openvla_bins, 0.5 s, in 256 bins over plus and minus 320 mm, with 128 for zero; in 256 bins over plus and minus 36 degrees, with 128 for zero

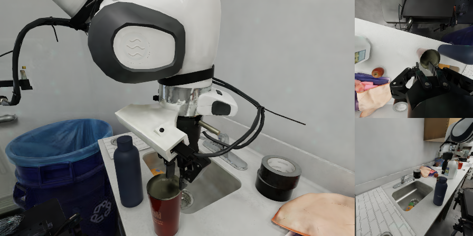R -2 133 381, -7 89 44, -68 -37 63, 38. Camera 447, -1 -93 -36

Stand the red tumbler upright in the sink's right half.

128 128 128 128 128 128 111
